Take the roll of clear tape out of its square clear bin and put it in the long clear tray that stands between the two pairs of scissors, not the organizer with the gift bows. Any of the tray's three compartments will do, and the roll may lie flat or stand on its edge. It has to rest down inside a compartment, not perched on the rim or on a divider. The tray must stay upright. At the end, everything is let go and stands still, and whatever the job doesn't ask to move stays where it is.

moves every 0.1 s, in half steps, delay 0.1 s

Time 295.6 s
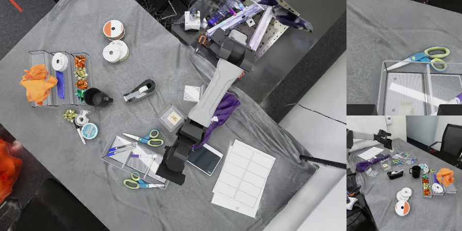C587 R493681211463564432410492542017

R479516448500502500490
R478530444
R485554456507502495490
R493572470509502496490
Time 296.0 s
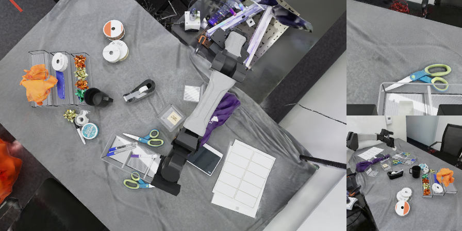C587 R487681198461558428410492543017

R500586492513502495490
R502590500512502494490
R503578507509502496490
R503564507
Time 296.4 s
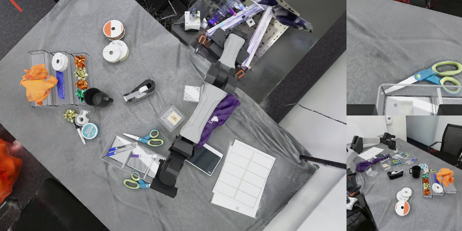C587 R487693196463562430410493542017

R501552504
R501552506
R501550506
R502546509
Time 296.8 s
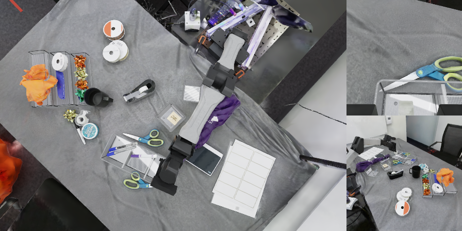C587 R486697196463561430410493542017

R502540511
R504532511506502499490
R504530511506502499490
R503530513506502499490
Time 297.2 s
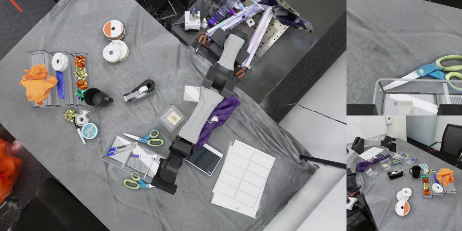C587 R486699196463561430410493542017

R504528511506502499490
R506526512506502499490
R505516507
R501508504
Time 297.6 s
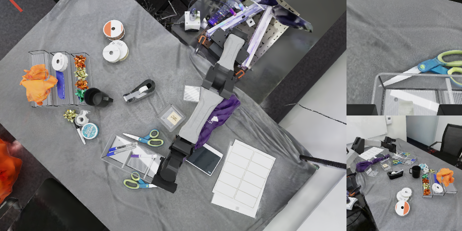C587 R487703197463563431409493542017

hold
R493498503
R493498503
R496498501
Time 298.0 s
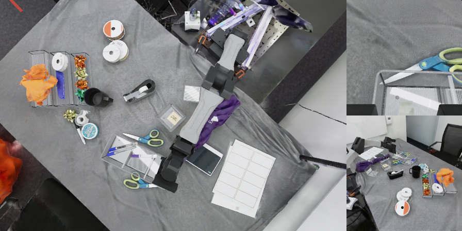C587 R488703197463563432410493542017

hold
R498498502500500500519
R498498502500500500519
R498498502500500500518
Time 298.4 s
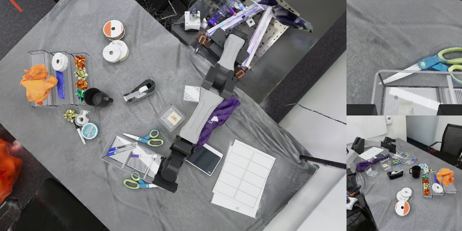C587 R487703197462563432410492543035

hold
hold
hold
hold
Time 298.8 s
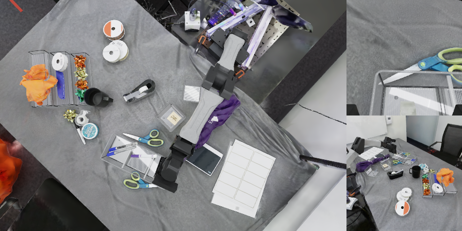C587 R487703197462563432410492543033

hold
R502490500498500500500
R500480500
R500458498493500503500
R500436498491500504500
R502410500488500506500
R500378498484500507500
R502346502484500509500
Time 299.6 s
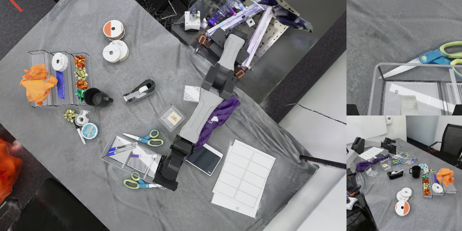C587 R488705199463564433410492542033

R506330510484500507500
R516346530491500504500
R523374550500500500500
R531412562507500495500
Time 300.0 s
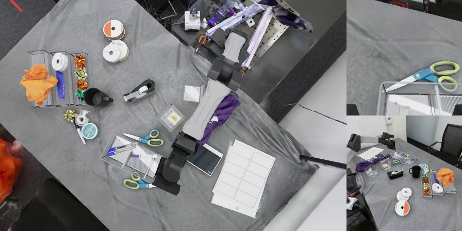C587 R488687199461558429410492543033

R532440565512498492500
R525460551510498494500
R519466533507498495500
R514462520
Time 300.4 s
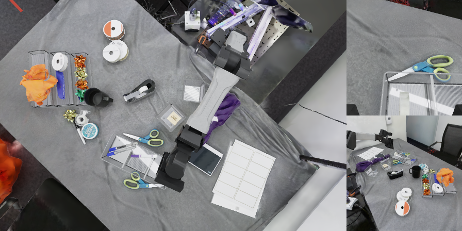C587 R492682206462562431410492543033

R511458515
R510456510
R508454510
R506454508
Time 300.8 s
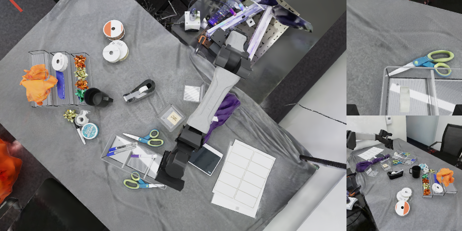C587 R493682207463564433410492542033

R505462503
R502478500
hold
R500512500
